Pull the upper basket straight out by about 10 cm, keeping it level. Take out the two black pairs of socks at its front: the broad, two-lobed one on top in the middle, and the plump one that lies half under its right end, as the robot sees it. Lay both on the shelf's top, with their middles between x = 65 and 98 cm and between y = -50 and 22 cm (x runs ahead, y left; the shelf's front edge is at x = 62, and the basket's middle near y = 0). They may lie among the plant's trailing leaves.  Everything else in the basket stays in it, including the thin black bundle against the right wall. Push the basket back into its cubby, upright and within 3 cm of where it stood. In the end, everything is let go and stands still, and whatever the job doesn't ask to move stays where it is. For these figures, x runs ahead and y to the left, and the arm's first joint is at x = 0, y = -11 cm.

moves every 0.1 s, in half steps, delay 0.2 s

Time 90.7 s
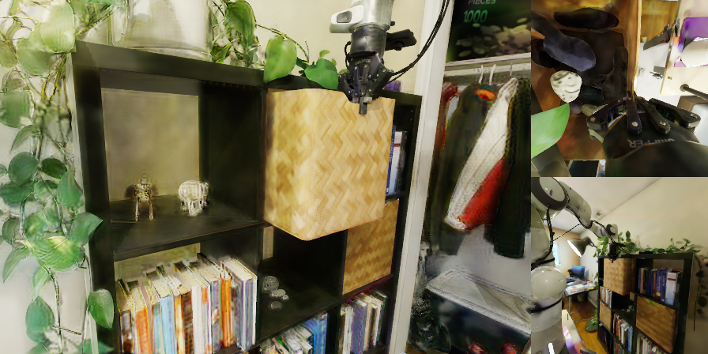C511 R553492419500600500560500420006e644426340

R503548506
R503548506
R503548506
R503548506
R503548506
R503548506
R505548503
R506548501
R506548501500500500534
R506548501500500500534
R508548499500500500533
R515552492497500496522
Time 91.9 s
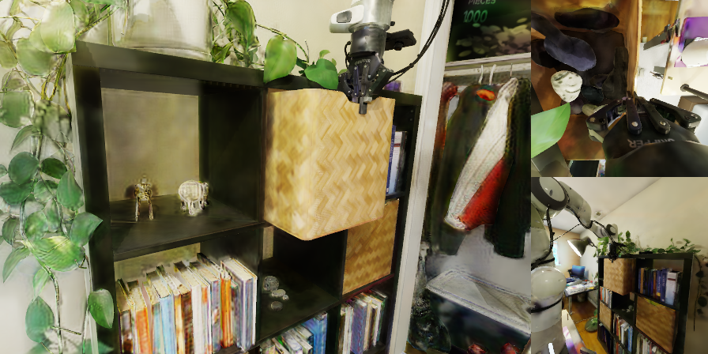C511 R553492420499600500560501420012e644426340

R520554487495500495513
R520552485495500495500
R520546487495500495500
R517532489
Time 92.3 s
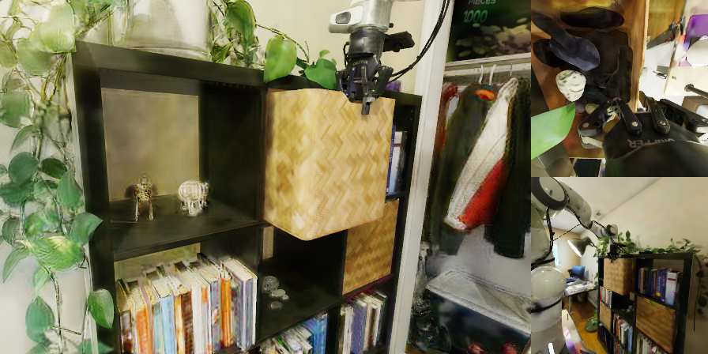C511 R552494421498600502560503420040e644426340

R515520490
R511512492
R506506497
hold
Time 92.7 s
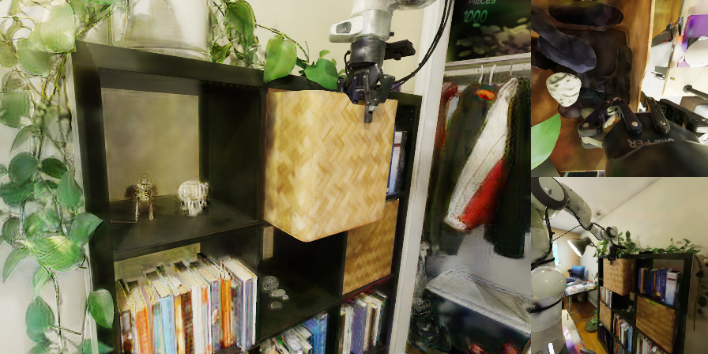C511 R554498419500600500560500420040e644426340

hold
hold
R499500504
hold
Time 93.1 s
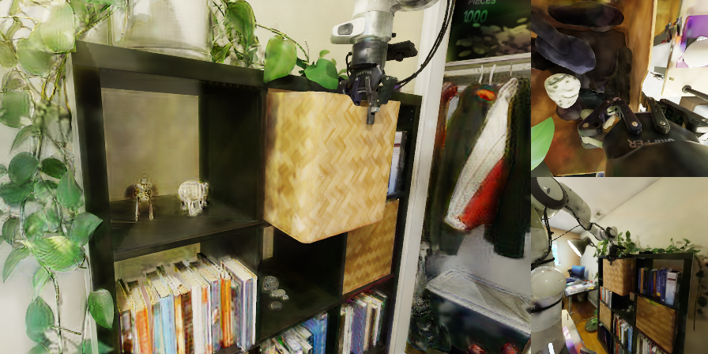C511 R554498419500600500560500420040e644426339

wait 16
R496498499
R496498499
R496498499
R496498499
hold
hold
R498472498
R500448498
R501424496
R505412493
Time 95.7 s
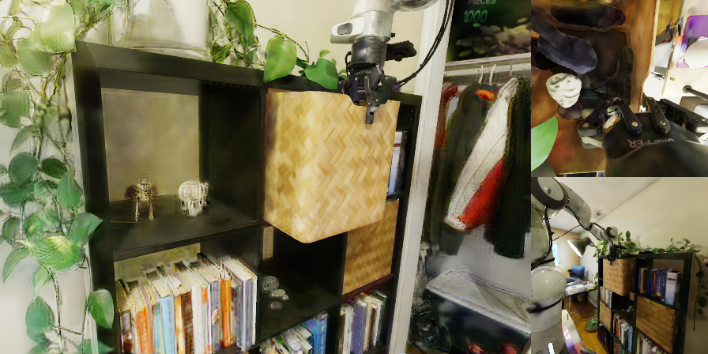C511 R554497419499600500560501420040e644426340

R500424500498514500500
R491440507500526502500
R482462515501538504500
R476478518499546506500
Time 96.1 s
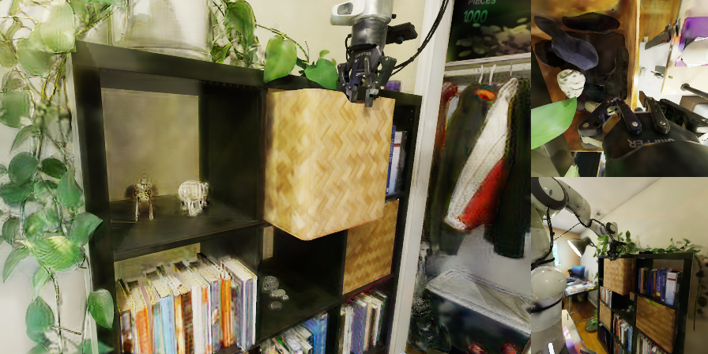C511 R552488420498600501559502419040e644426340

R471486519499550506500
R465488522502552510500
R461486522502554510500
R461486522504554512500
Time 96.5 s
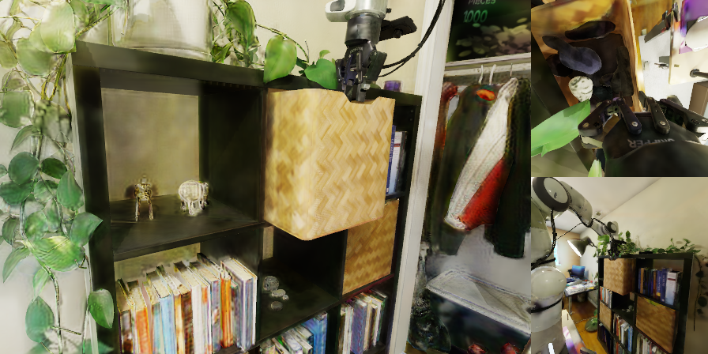C511 R549486423496600502541504409040e642426342

R465484522504552510500
R471484521504546510500
R477484520503540508500
R488484516503528506500
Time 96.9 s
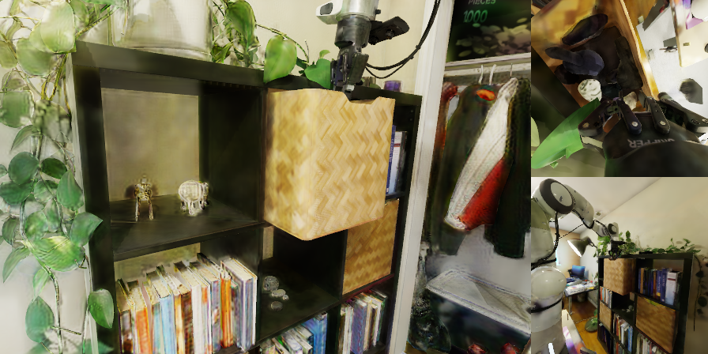C511 R542486425492600505518506402040e639426345

R492484515503524504500
R494482515503524504500
R492482515503526504500
R491484518505526505500
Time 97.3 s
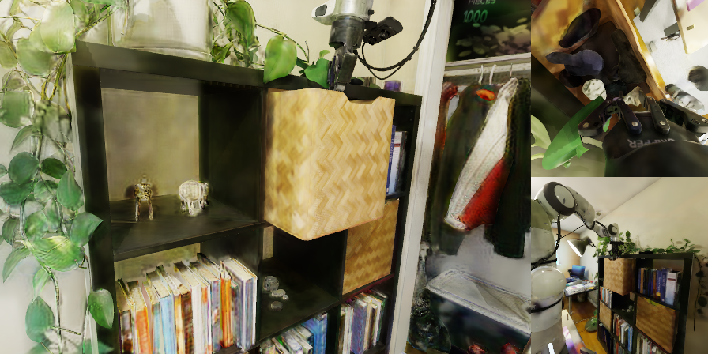C511 R539486427490599506504507400040e638426346

R492484515505524503500
R498486512504518501500
R504484510504512501500
R507484509504508501500
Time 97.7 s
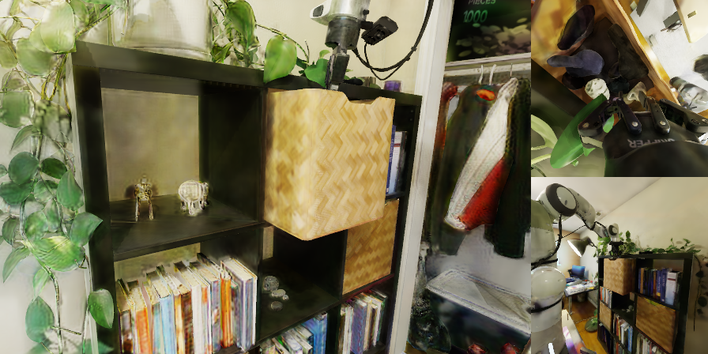C511 R536486428489599507494507400040e637427347

R509484509504506499500
R511484508504506499500
R511484506504506499500
R511486504
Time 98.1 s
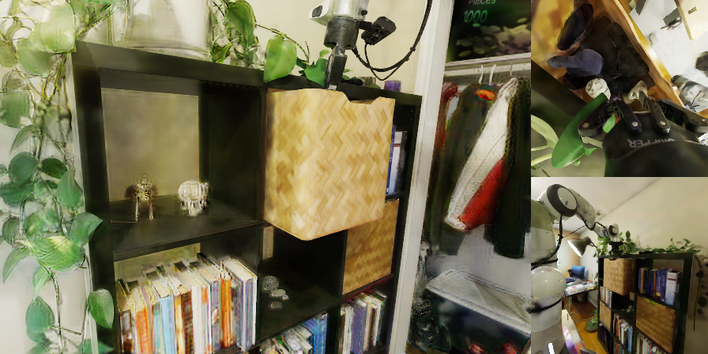C511 R536486429489599508492507401040e636427347

R510490500
R510494496
R507496495
R507498493
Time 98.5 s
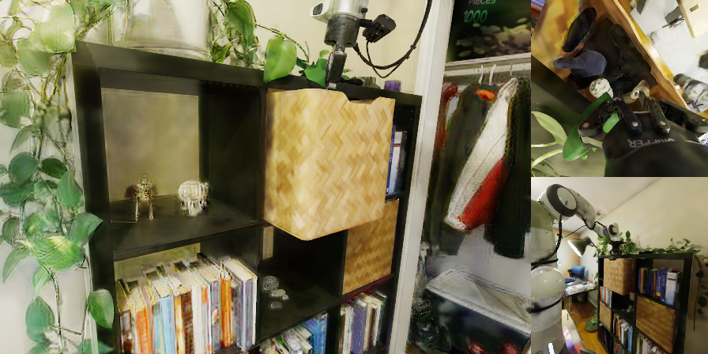C511 R536484430489599510490509401040e636427347

R507500495
R507502495
R505504495
R506504497
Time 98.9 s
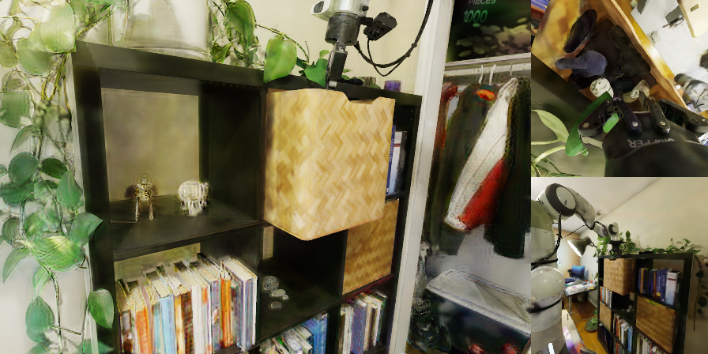C511 R536483430489599510490509401040e637427347

R504504497
R504504497
hold
hold
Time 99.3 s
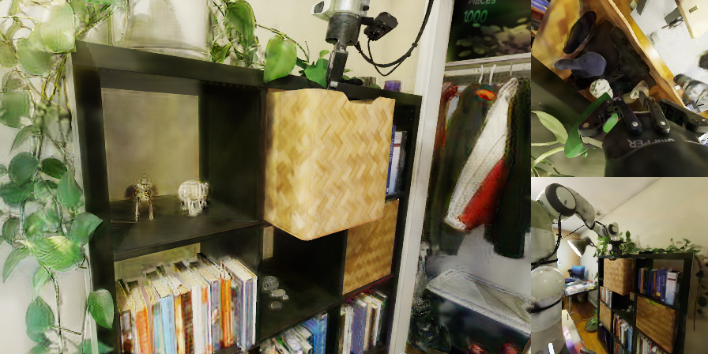C511 R537484430489599510490509401040e637426347

hold
hold
hold
hold
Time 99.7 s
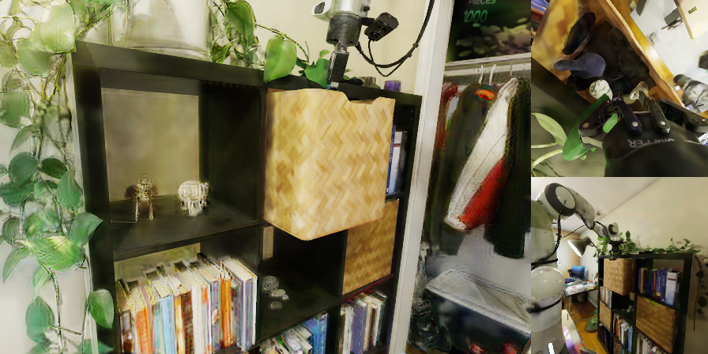C511 R537484429489599510490509401040e637426346

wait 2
R492526503498506502500
R486554504499514504500
R479578507497520507500
R475592508495522509500
R473590508495516509500
R471586507493510509500
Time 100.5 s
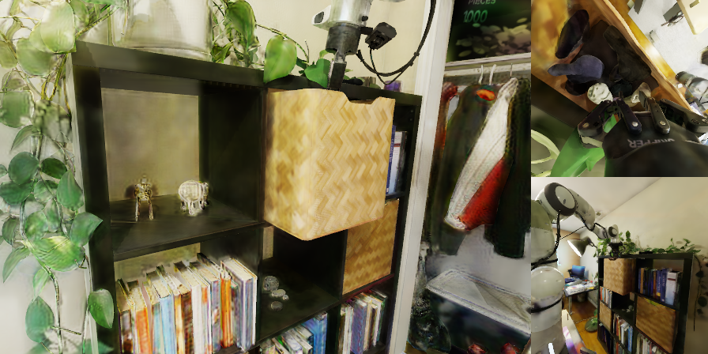C511 R537491430489599510484508402040e637426346

R469574507493502509500
R469564507493498509500
R473544506495496507500
R473534508497482505500
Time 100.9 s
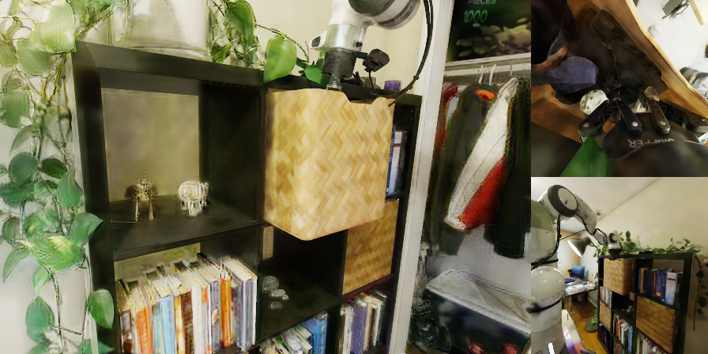C511 R535503431488599509479506402040e636427348

R472526512499470504500
R471518511499474504500
R470516513499470504525
R468514515499468504525
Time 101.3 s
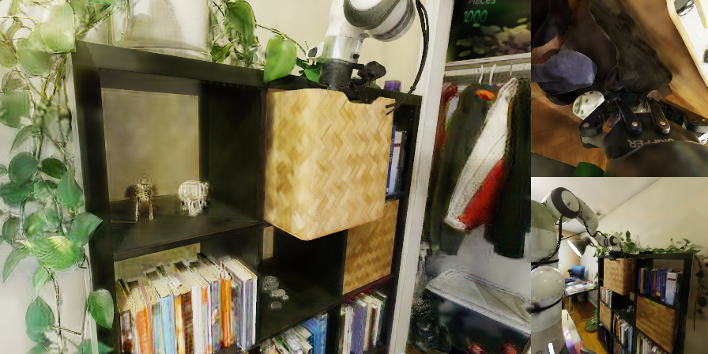C511 R534508431488599508487506401040e634427350

R466514517501466504522
R466510517499474504513
R465508520499472504527
R463506522500468502524
